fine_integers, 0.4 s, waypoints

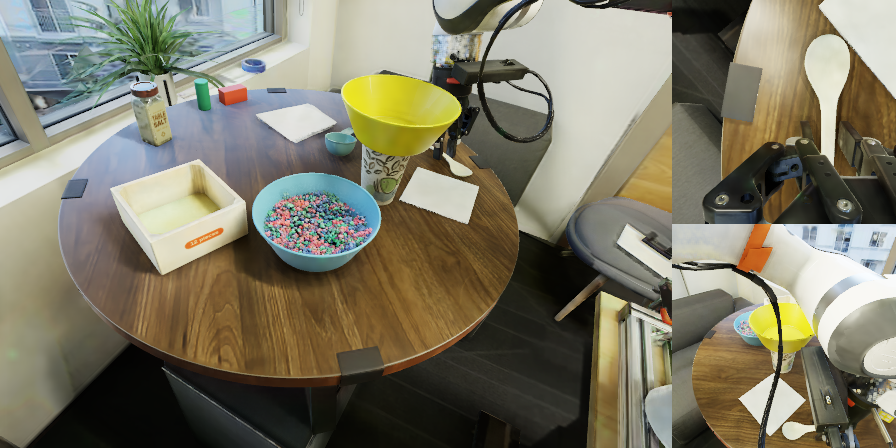R 537 -199 14, -24 15 -96, 57 82 -1, 30. Camera 409 500 391, 34 -66 -67, -85 -53 9
53740,-19920,1397,-8498,-27344,-1113,2975

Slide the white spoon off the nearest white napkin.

53584,-19560,1231,-8356,-27618,-1071,0
